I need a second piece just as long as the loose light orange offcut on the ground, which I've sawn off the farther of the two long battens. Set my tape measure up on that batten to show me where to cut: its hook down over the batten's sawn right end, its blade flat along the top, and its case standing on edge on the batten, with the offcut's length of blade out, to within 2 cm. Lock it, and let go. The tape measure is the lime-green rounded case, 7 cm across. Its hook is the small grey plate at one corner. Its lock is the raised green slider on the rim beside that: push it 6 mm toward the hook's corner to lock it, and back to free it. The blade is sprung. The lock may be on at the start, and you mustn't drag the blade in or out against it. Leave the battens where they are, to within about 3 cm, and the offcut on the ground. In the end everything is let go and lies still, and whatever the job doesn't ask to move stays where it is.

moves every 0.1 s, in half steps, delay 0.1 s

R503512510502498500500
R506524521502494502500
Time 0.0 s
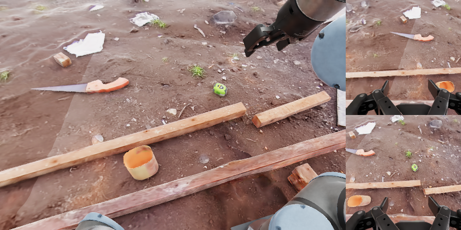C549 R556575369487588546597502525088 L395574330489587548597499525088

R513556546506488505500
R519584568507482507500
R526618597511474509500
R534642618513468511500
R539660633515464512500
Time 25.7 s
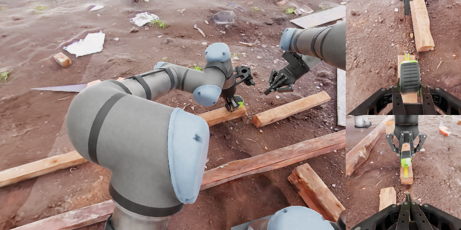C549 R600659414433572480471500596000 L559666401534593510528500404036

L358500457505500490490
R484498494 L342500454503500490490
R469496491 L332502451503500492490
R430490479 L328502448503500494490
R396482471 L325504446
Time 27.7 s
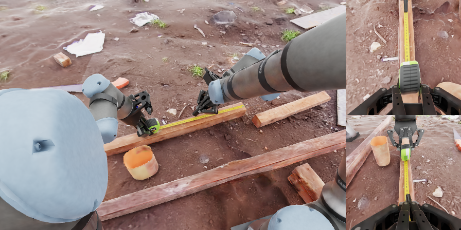C549 R516663389433572480472500596000 L476670376540591513528501404036

R395512465 L494506499
R430508477 L496504500
R457504486
R477502492
R488500495
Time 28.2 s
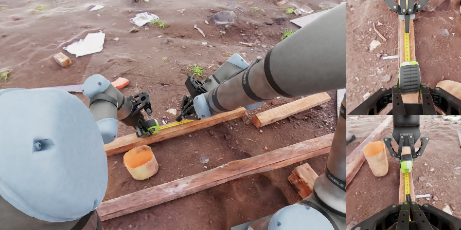C549 R504665385433572480472500596000 L475670376539591513528502404036

R494500497
hold
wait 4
R490494497501500492500
R479488494504500484500
R453476485510500465500
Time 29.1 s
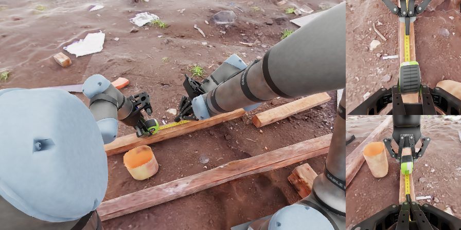C549 R503665384434573480471500596000 L475670376538591513528502404036

R430464481515500449500
R420466478517500448500
R418470477517500451500
R433484483514502465500
R447498487508502479500
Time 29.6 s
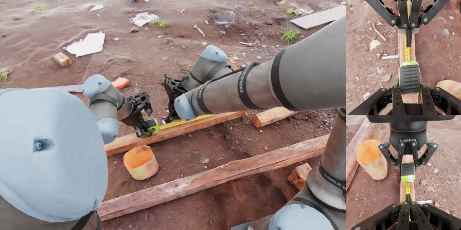C549 R492661381454588485471501596000 L475670376538591513528502404036

R465508492505500488500
R474514495503500494500
R484512498
R490512499
R494508501
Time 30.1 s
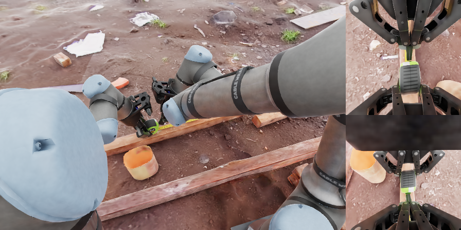C549 R488662380458590488472500596000 L475670376538591513528502404036

R496506502
R498504500
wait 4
R500502500
R500502500
R498504500
hold
hold
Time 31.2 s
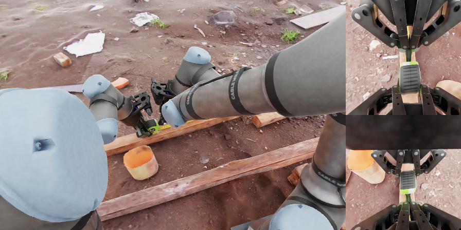C549 R487663380459590488472500596000 L475670376538591513528502404036

R498502500
R500502500
R500504500
hold
R500504500
hold
R500502500
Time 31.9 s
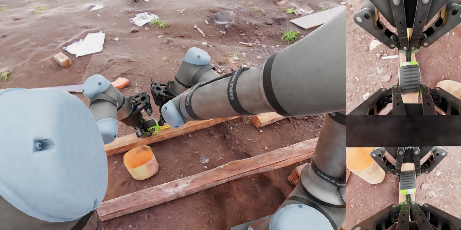C549 R487664380458590488472500596000 L475670376538591513528502404036

R500504500
R500504500
R500504500
R500504500
R500500500
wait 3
R506498501
R514494503500500502500
R547490513497500514500
R578484522493500525500
R619478534487500545500 L500502498
R650474544482500560500
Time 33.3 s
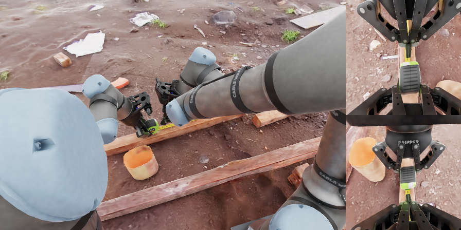C549 R493663382453587486471500596000 L475670376539591513528502404036

R645478541482500560500 L500502498500500502490
R631482536484502557500 L500504498
R590484527490502541500 L500504498498500504490
R556488520495502526500 L500504500
R531492511499502514500
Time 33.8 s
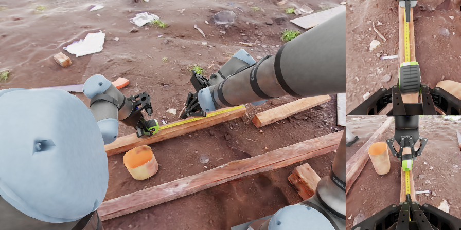C549 R512661387431569479471501596000 L475671376538592513528502404036

R515496508499500508500 L498502500
R508496505 L498502500
R504498504
R502498502
hold
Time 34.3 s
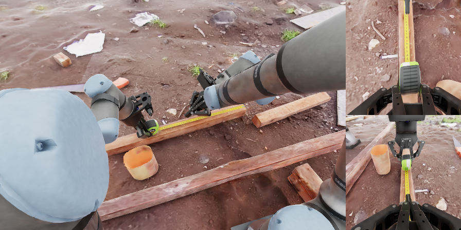C549 R513661387429567479471500596000 L475671376537592512528501404036

hold
hold
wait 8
R504490500500500498500 L502500500500500502526
R506482503 L500500500500500502526
R512462503503500494500 L500496500500500502526
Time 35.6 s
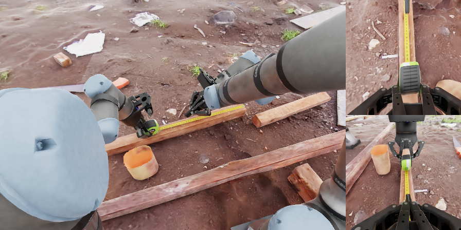C549 R514660387429567479471500596000 L475671376537592512528501404036

R517444506503500490500 L500494500500500502526
R525420509505500486500 L496476500500500500521
R529402511506500484500 L492460499500500500505
R533388511506500483500 L486428497
R535380512506500481500 L480400496
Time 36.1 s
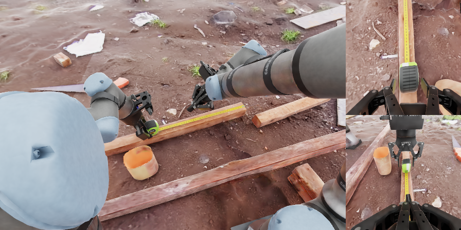C549 R517650388433572480471500596000 L475668376536592512528501404062

R535384512506500483500 L477372494
R533392511506500483500 L473350491
R527412509503500486500 L477362492
R521430506503500488500 L479378492
R516454506503500492500 L486416495
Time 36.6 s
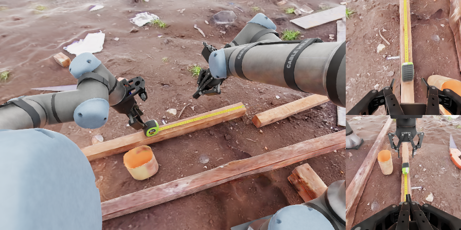C549 R521634390440578482471500596000 L471649375536592512528501404062

R510472503 L490446497
R506484503 L496470500
R502492502 L498486500
R502496502 L498492502
hold
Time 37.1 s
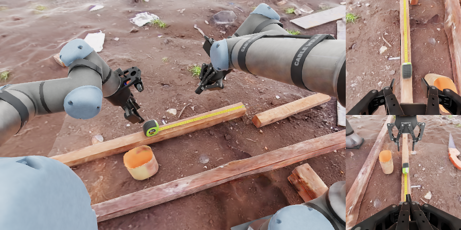C549 R522631390442579483471500596000 L470642374536592512528501404062

hold
hold
hold
hold
hold
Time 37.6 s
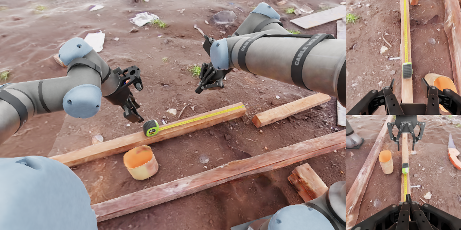C549 R522630390442579483471500596000 L470642374536592512528502404062

hold
hold
hold
hold
hold
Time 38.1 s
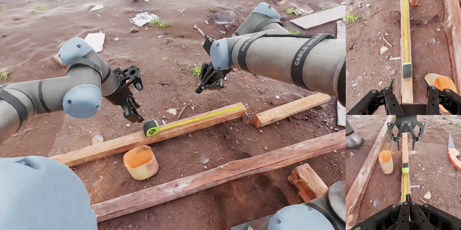C549 R523630390442579483471500596000 L470642375536592512528502404062

hold
hold
hold
hold
hold
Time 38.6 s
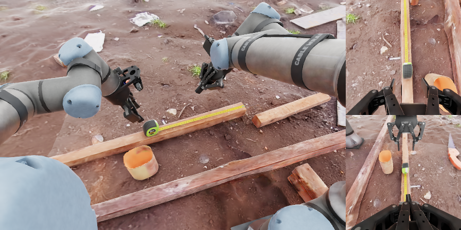C549 R522630390442579483471500596000 L470642375536592512528502404062

done
